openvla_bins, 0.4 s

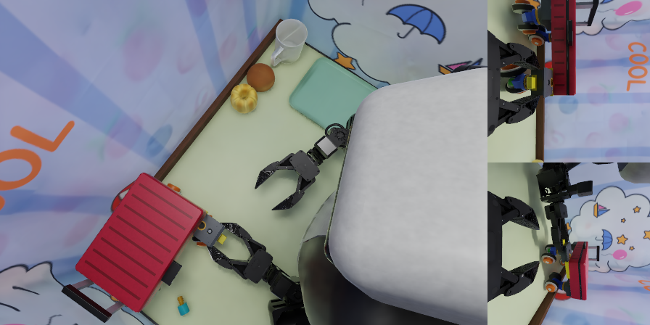R 57 99 768, -77 64 4, -62 -77 16, 69. L -78 189 743, -82 -57 5, 56 -80 19, 52. Camera 871, 0 -21 -98

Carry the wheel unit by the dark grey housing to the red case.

128 128 128 128 128 128 194 120 122 129 128 127 124 104
